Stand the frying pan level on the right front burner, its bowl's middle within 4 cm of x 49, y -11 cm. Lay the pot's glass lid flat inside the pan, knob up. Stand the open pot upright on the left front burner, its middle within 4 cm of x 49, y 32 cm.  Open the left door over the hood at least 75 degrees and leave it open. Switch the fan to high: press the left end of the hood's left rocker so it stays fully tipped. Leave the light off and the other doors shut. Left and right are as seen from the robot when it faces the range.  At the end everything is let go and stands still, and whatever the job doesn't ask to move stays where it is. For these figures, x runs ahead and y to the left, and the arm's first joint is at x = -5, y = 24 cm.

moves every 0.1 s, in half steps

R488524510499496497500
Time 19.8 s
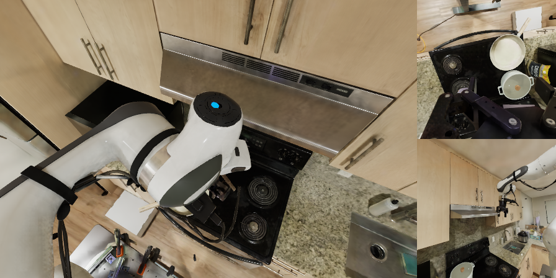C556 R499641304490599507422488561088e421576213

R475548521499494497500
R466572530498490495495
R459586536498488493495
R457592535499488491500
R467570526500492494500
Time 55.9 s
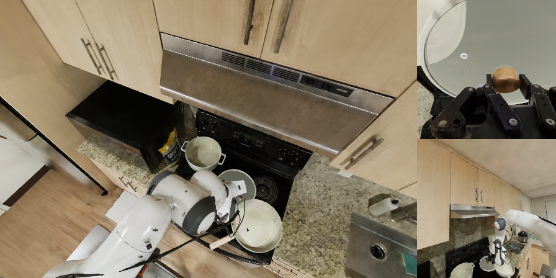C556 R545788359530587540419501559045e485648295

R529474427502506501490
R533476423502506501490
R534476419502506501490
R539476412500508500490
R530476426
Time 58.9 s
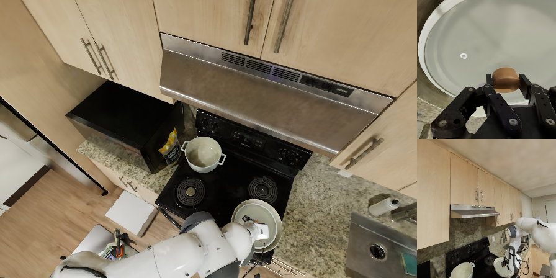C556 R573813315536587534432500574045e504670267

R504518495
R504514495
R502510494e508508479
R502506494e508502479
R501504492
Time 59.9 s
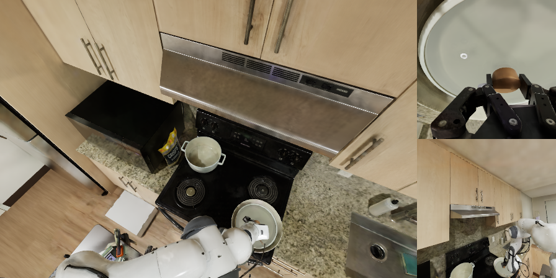C556 R574815315537586534432500573045e505673264

R497500497
R495500496
R495500496
R495500496
R495500496
R495500496
R495500496
R495500496
R495498496500500500519
R495498496498500499519
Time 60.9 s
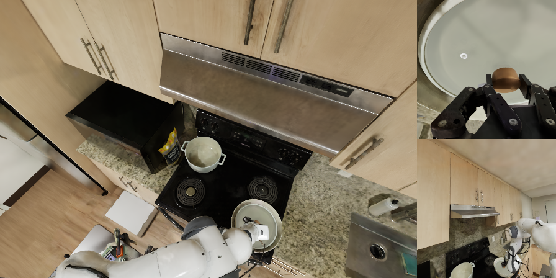C556 R574815315537587534432500573048e505673264

R496498499500500500519
R498496499500500500512
R500470500
R500442500
R496410500
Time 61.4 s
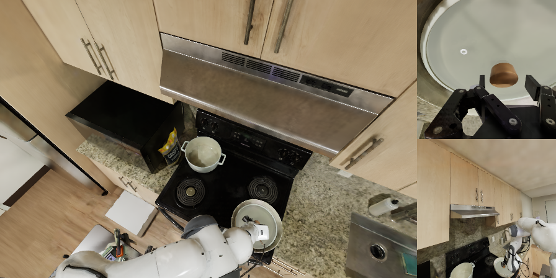C556 R574811315537586535432499573064e505668265

R489384500
R471374515496504505500
R452372527495508509500
R435396544493514512500
R425422553494516515500
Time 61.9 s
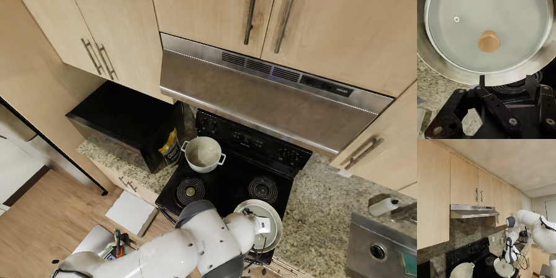C556 R569790321536586535433498575064e504648270

R422446556492518516500e451412563
R445472535493514514500
R448484538493512512495
R447488545495512513495
R446490555495514513500
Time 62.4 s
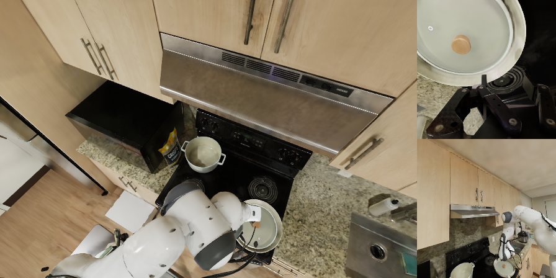C556 R557784329533590530440495580058e497637279

R455492552496512511500
R454490562497514514500
R451488565497518514500
R448486571497520514500
R459488559498516512500
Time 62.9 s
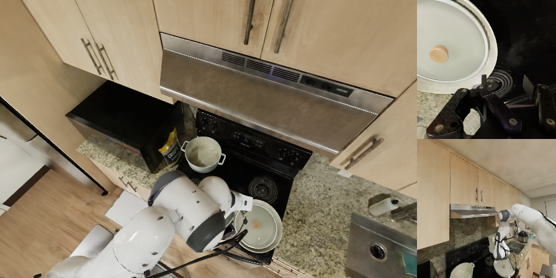C556 R547782340528592527446492584058e490633287

R456488563498516512500
R456488563498518512500
R451486569497520514500
R462488558498516512500
R459488566497516509494
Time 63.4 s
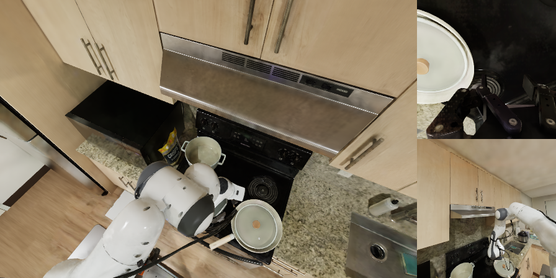C556 R536780350524594524453489588058e482630293

R458488568496518511494
R453488576498520512495
R466488569498516510500
R466488575498516510500
R465490577498518510500
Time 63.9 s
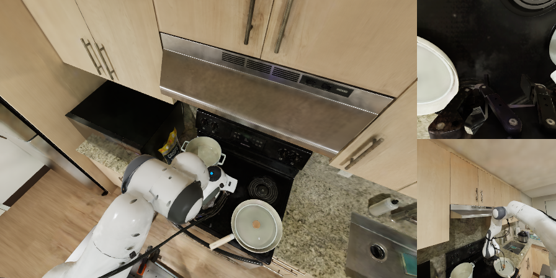C556 R525778359519596521460488591052e474627298

R460488585498518512500
R470490576499516508500
R465490579499516508500
R461490582498518510500
R455490588498520512500
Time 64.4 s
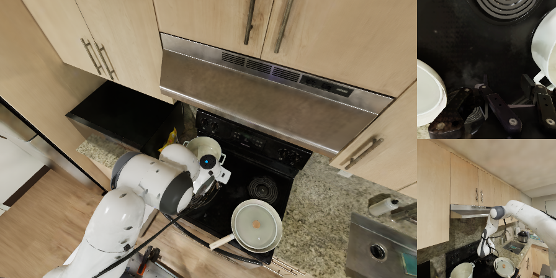C556 R516776369514597519469486594052e467626302

R467490577497516508500
R464490581499516508494
R461490582498516510494
R460490581498518510500
R465492577498516510500
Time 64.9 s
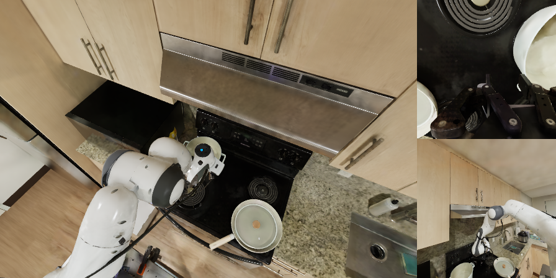C556 R506774379509598517477485596046e461626304

R472494571497514508500
R477498564498512506500
R483500558499512504500
R488504551499512504500
R491506548499510504500
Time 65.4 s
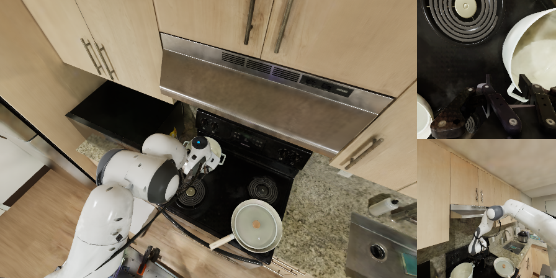C556 R500771385506599516482485597046e458626306

R497508544499508502500
R497508544499508502500
R497510544499508502500
R494510545499508502500
R495512543499508502500
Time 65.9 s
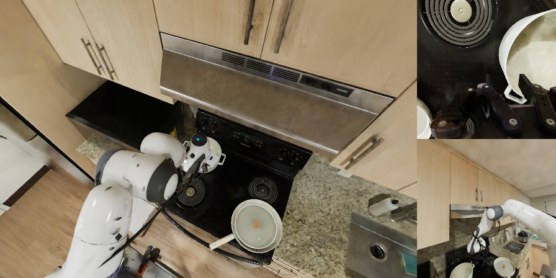C556 R498770388505599516484485598046e457626306

R498514540500506500500
R502514535500506500500
R505516532
R507516532
R507516532
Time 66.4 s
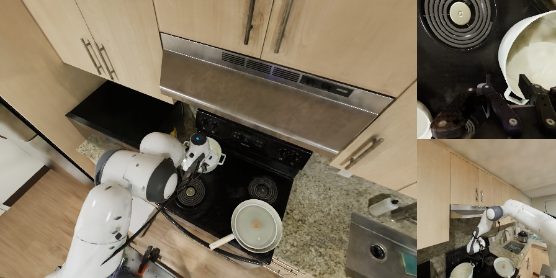C556 R497771388504599514485486598046e457627307

R508510535
R508502537
R508492535
R507486526
R505486515
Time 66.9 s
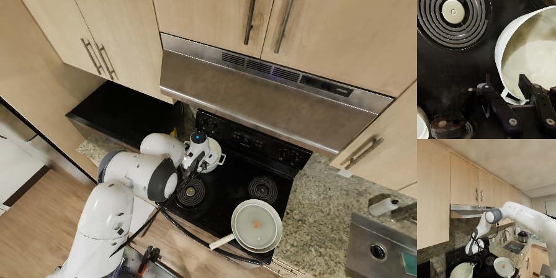C556 R498773392505599515487486598046e456631308

R505490504
R501494496
R498498493
R498498493
R496498492
R496498492
R498498493
R498498493
R498498495
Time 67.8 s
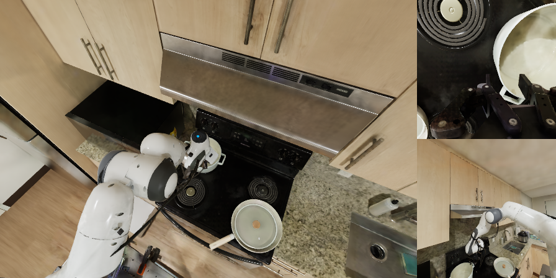C556 R499773393505599515487486598046e456631308

R498496495
R499496497
R498494499
R498494499
R498494499
R498496499
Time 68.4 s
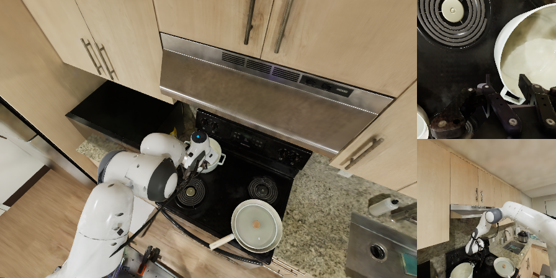C556 R499772392505599515487486598046e456630308

hold
hold
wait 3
R504526508
R504552512
R506580517501498498495
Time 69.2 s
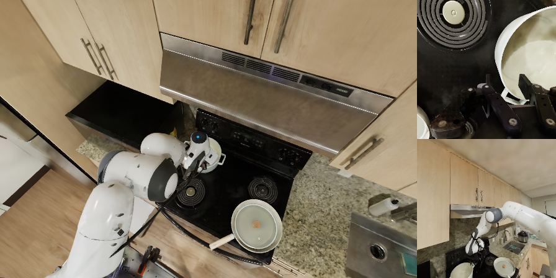C556 R498774392504599514487486598045e457631308

R512604526501498498495
R515610535
R519616541
R520618544504500495500
R519592541506500496500
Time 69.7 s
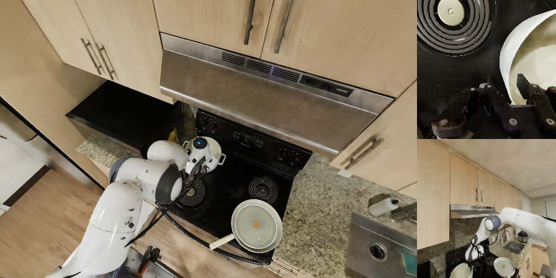C556 R498789393504599513487487598040e458645311

R518586539
R516582538
R515572535
R512566530
R510552525
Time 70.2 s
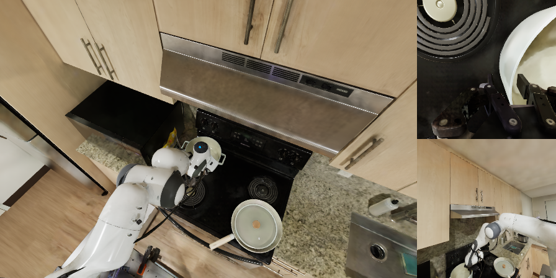C556 R499799395504599515486486598040e459656311

R509538522
R506526519
R505520515
R504520512498502499460
R503520510498502499460
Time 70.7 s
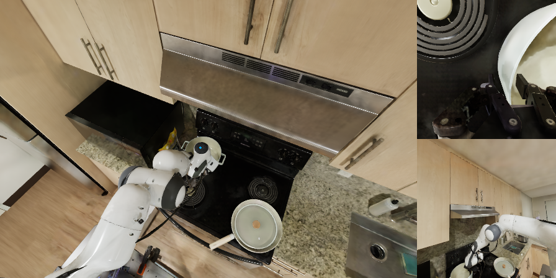C556 R500802397504599516486485598032e459660311

R503518510498500499463
R506510513501500498473
R506502513501500498483
R506498507501500498494
R505498504501500498495
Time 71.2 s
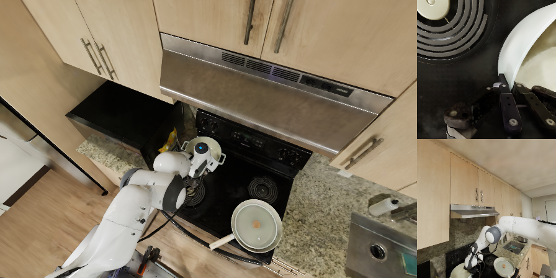C556 R500804398504599515487486598006e459663310

R503498503501500498495
R503498503501500498495
R503498503
R503498503
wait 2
R499480497
R495462492
R494446487
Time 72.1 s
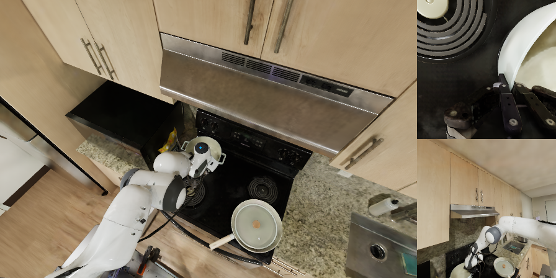C556 R500804398505599515486485598006e459663310

R492432482
R490426481
R489422483
R490428488
R489434494
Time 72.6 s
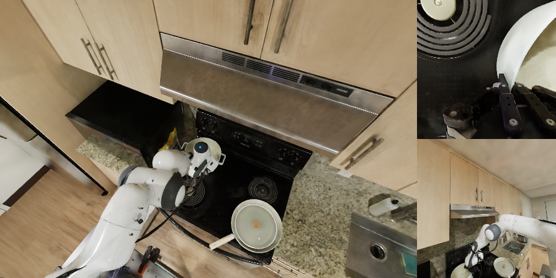C556 R500801395505599514487487598006e459659311

R492440497
R493442502
R494442504
R493442506
R494444504
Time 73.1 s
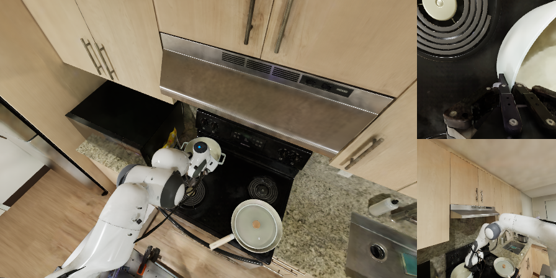C556 R500799396506599515487486598006e458656311

R494452500
R494466493
R494482487
R495498485
R496508488
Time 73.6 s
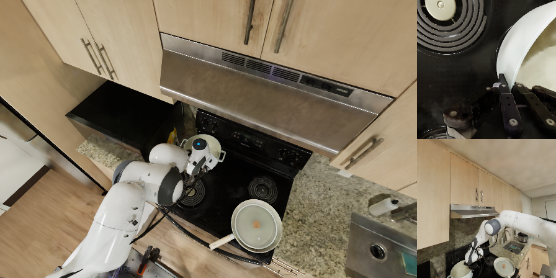C556 R499792395506599515487486598006e458650311

R498510495
R499508504
R501504509
R504502512
R505502510
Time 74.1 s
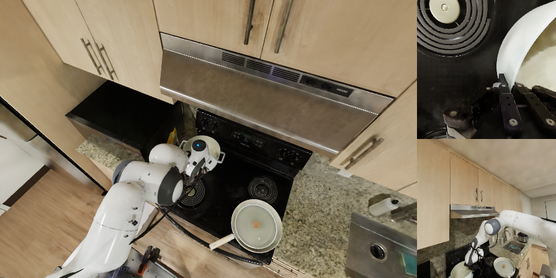C556 R498793394506599515486486598006e458649311

R505502508
R505502508
R504502508
R502504507
R499506504
R497508501
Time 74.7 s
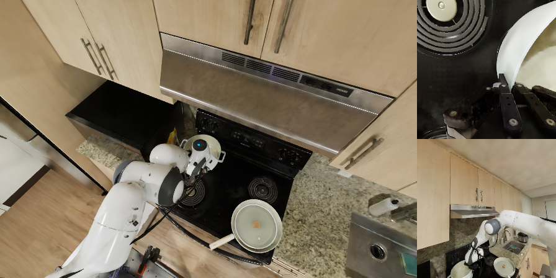C556 R499792395505599516486485598006e458650311

R498508499
R500508500
R500504500
hold
hold
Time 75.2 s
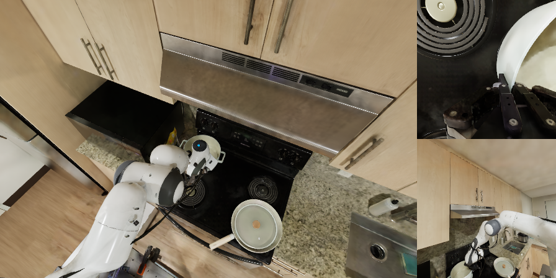C556 R499794395505599516486485598006e458651311

hold
hold
hold
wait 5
R493498472
R485498443
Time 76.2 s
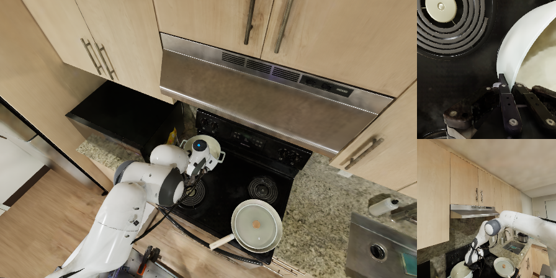C556 R499794395505599515487485598006e458650311

R475496416
R470490397
R462482388
R465474408
R464468408
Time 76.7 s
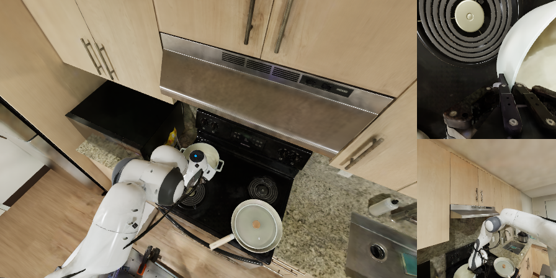C556 R496797380506599514487487598006e459645310

R462464407
R459464397
R463466414
R463468410
R464466408
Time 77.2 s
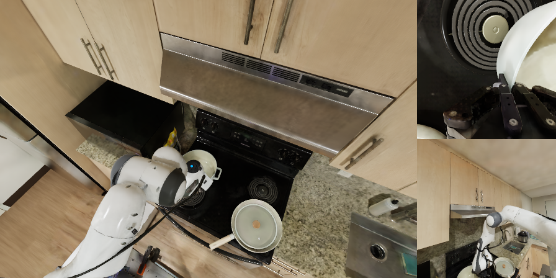C556 R491797366506599514487487598006e462639308

R460466400
R466466417
R463464414
R464464412
R461462405
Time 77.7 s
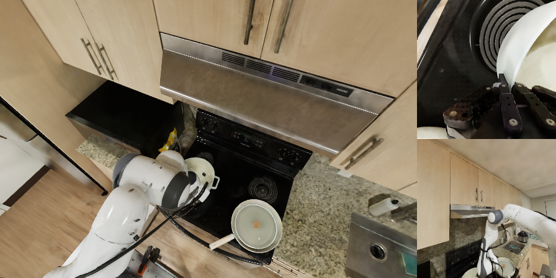C556 R487797351506599514487487598006e465635306

R464464423
R464472423
R466478430
R466482436
R468484448
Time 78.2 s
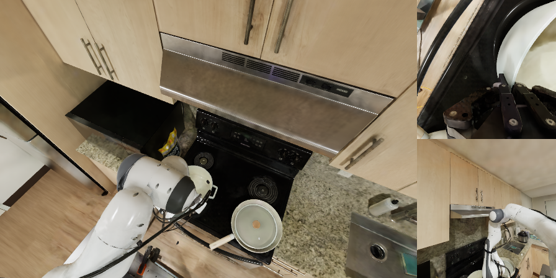C556 R484798338506599513488488599006e469634304

R473494464506496502494
R475502480506496502494
R480508491506496500494
R481510495506496500494
R481510499508496501494
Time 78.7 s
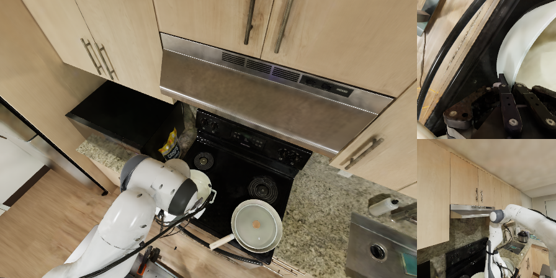C556 R482800333506599512488489599006e470635303

R483512505508496501494
R483516505506496500494
R483520505506496502494
R483520505506496502494
R484516503506496502495
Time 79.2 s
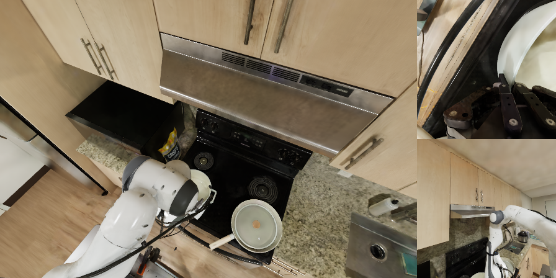C556 R483801333506599513488488599006e471637303

R482514502506496502495
R482510502506496502495
R482508502506496502495
R482508502504496501495
R483506500
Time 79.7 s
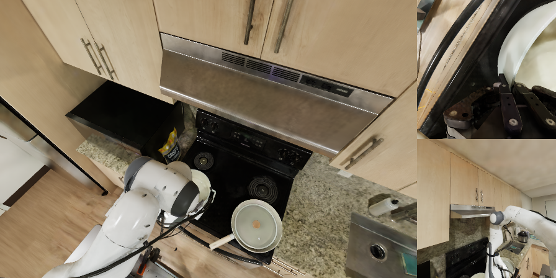C556 R482802334506599515487486598006e472639303

R487504500
R490500498
R494498498
R497498497
R499498497
